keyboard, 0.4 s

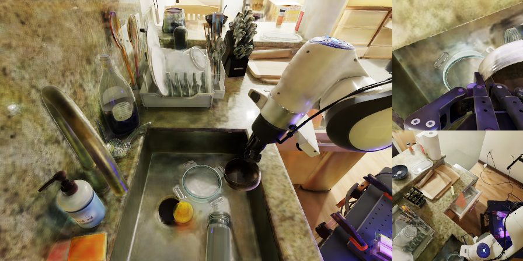R 150 438 347, -26 97 1, -34 -8 -94, 7. Camera 494, 1 68 73, 100 -2 0

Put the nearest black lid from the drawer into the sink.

> a42 f11 s38 i2 q9 j3 x7
